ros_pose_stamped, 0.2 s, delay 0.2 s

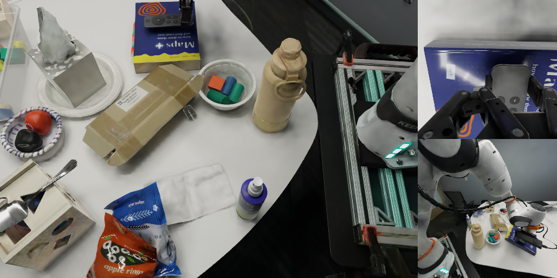R 526 -311 78, 13 2 -99, -18 98 0, 48. Camera 385 403 727, 4 -46 -89, -99 -10 0
pose: {position: {x: 0.5257, y: -0.3115, z: 0.0784}, orientation: {x: -0.091, y: 0.994, z: 0.005, w: 0.064}}
gripper: {position: 0.0480}

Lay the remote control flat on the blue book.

pose: {position: {x: 0.5407, y: -0.3229, z: 0.0681}, orientation: {x: -0.093, y: 0.993, z: 0.008, w: 0.071}}
gripper: {position: 0.0078}
